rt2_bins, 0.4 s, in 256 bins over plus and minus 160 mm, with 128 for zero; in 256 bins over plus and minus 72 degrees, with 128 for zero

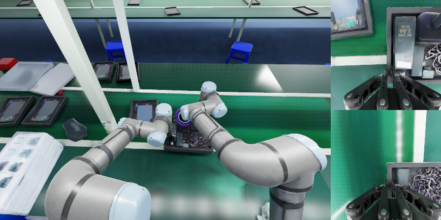R 704 -192 90, -1 0 -100, -100 3 1, 15. L 537 39 94, 0 0 -100, -3 -100 0, 14. Camera 64 0 965, 64 4 -76, 4 -100 -2

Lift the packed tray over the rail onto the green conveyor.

0 182 121 118 128 128 130 254 179 119 118 128 128 130 254
